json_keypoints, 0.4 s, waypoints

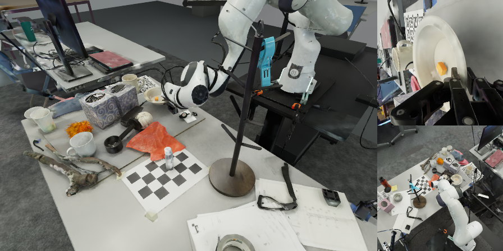R 542 -403 79, -17 -82 -54, 9 53 -84, 14. Camera 1091 308 657, -55 -54 -64, -71 71 0
{"arm": {"points": [563.2, -304.0, 143.3, 540.8, -411.9, 92.8, 544.0, -394.0, 64.4]}}

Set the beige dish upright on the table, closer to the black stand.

{"arm": {"points": [476.2, -157.6, 158.6, 461.5, -266.8, 108.4, 463.9, -248.8, 79.8]}}
